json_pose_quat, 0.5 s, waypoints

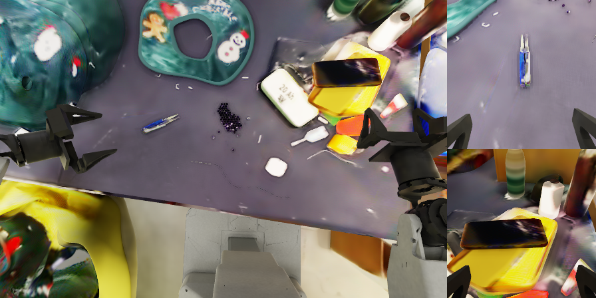R 444 -257 141, 93 -1 -36, 0 -100 0, 89. L 405 350 84, 34 -68 -65, -89 -45 0, 90. Camera 313 63 583, 12 3 -99, 2 -100 -3
{"right": {"position": [0.444, -0.257, 0.141], "rotation": [0.003, 0.823, -0.001, 0.568], "gripper": 0.089}, "left": {"position": [0.405, 0.350, 0.084], "rotation": [0.221, 0.772, -0.476, 0.357], "gripper": 0.090}}

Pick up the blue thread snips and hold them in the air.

{"left": {"position": [0.423, 0.298, 0.068], "rotation": [0.228, 0.762, -0.492, 0.354], "gripper": 0.050}}
